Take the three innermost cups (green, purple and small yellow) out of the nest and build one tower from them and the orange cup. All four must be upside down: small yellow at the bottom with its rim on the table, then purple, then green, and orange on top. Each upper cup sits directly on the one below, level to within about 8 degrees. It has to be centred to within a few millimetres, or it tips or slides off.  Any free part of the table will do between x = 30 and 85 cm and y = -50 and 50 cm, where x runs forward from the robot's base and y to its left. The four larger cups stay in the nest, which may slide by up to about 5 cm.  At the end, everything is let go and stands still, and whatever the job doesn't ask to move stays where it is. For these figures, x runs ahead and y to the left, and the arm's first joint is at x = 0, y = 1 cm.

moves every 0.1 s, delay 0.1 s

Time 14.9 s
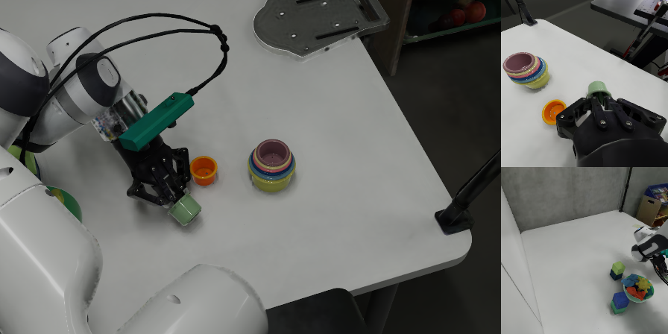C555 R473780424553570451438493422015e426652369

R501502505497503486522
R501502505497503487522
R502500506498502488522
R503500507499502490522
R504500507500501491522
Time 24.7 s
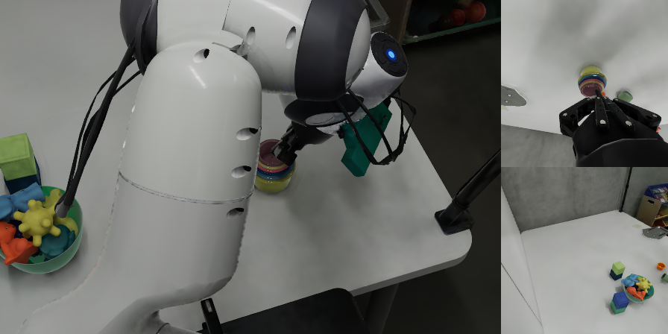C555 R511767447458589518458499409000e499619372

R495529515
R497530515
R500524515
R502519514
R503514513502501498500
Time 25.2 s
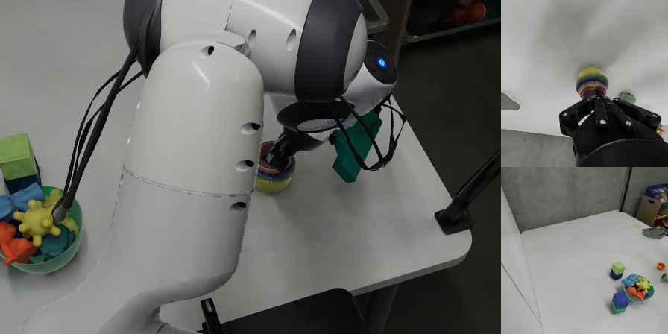C555 R508773447457589517458497409000e499622374

R503511513502501498500
R503510512502501498500
R503510512
R502510509502501499540
R502508506501501500540
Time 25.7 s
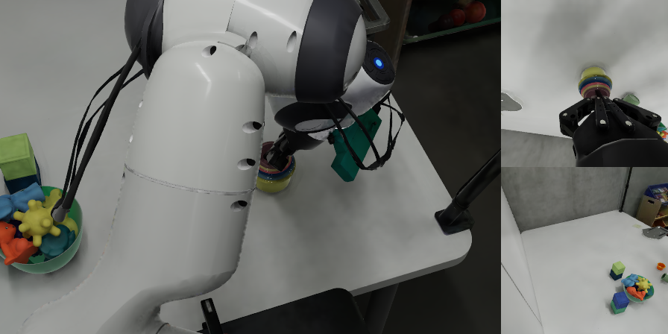C555 R508775450459589519457499410002e499624375

R502505503501500500538
R502501501501500500528
R502499500501500500522
R501499499500500500522
R500497497500500500522
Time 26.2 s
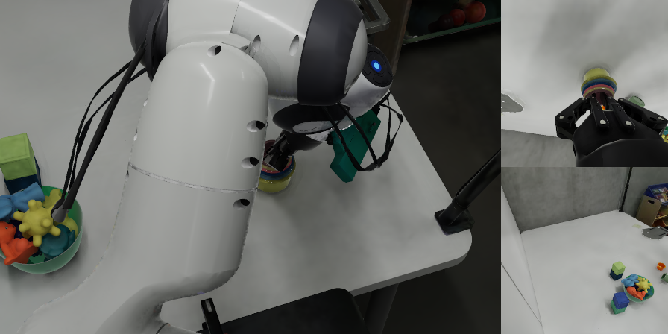C555 R509776451459589519457500410018e499626376

R499494495500500500522
R499486494500499500522
R498478492500500500522
R498468492500500500522
R497460491499500500522
R496459489499499500522
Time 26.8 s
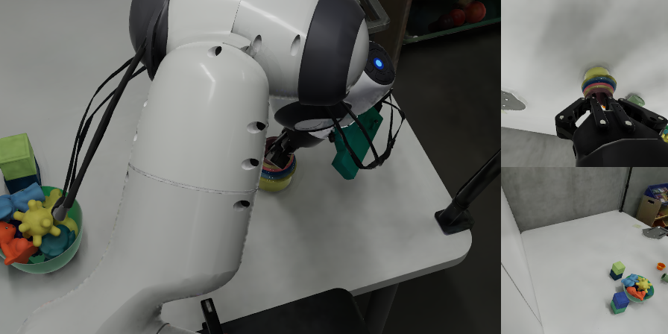C555 R509774452459589521456501410018e500624375

R495462487498499501522
R495471484497499501522
R494479483496500501522
R495485482495500501522
R495489482495499501522
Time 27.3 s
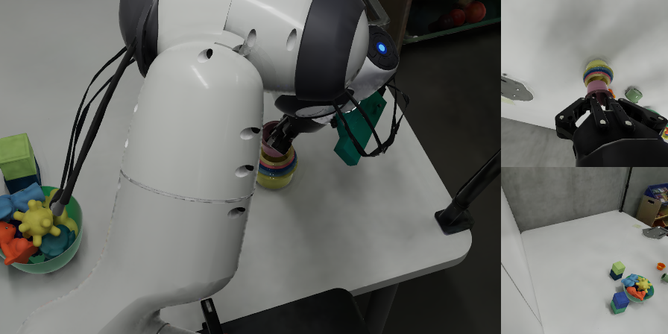C555 R510766453460589523456504410018e499619372

R495490483495499501522
R495490484495499501522
R495489485495499501522
R495489488496500501522
R496491492498500501522
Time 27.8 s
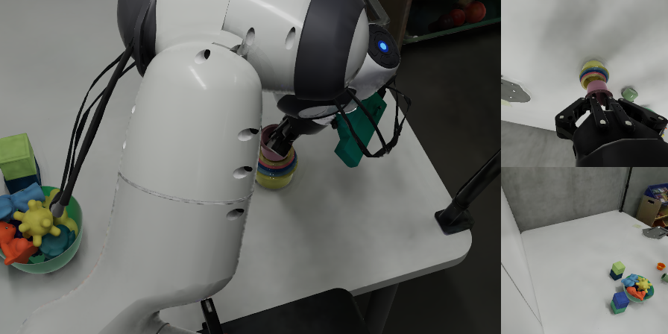C555 R509765450459589521457501410018e498618371

R496495495499500500522
R498499498500500500522
R500502500500500500522
R501503501500500500522
R502503502500500500522
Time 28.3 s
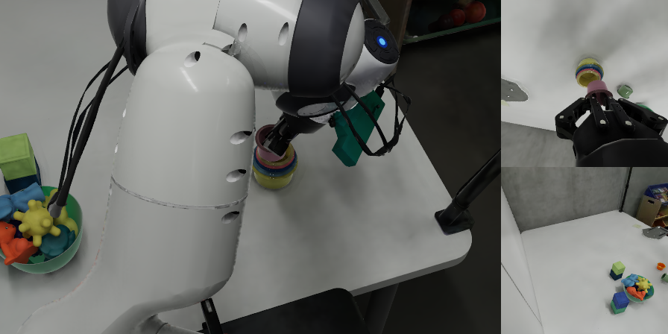C555 R508762448459589519457499410018e497615369

R502503503500500500522
R501503503500500500522
R501503503500500500522
R501503503500500500522
R501503503500500500522
R501503503500500500522
R501502503500500500522
R501502503500500500522
R501501503501500500522
R500500502501500500522
